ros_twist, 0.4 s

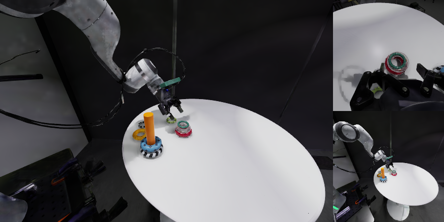R 675 -63 98, 12 -70 -70, -98 -18 0, 88. Camera 255 -416 428, 60 64 -48, 72 -69 -2

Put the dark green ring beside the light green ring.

twist: {linear: {x: 0.010, y: -0.065, z: -0.061}, angular: {x: 0.00, y: 0.00, z: 0.00}}
gripper: {position: 0.088}
